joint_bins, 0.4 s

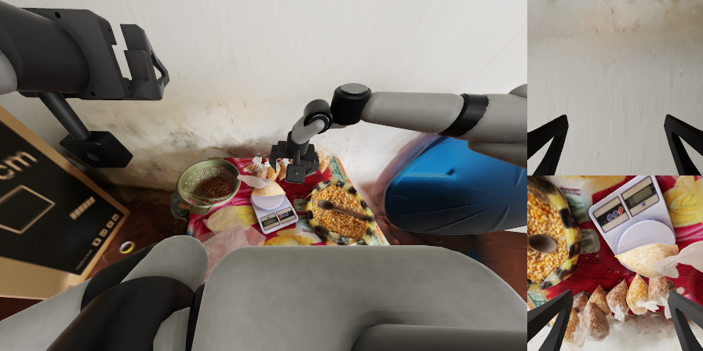R joints -71 51 -64 -124 -19 -17 -84, 400 -32 248, 9 0 -100, 16 99 1, 89. L joints 41 80 134 -130 9 -64 -73, 319 251 522, 95 1 -33, -1 100 1, 89. Torso joints 549. Base. Camera 62 60 574, 70 -1 -72, -1 -100 1

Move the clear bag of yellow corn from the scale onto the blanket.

122 110 109 137 136 220 136 251 128 128 128 128 128 128 128 253 128 128 128 128
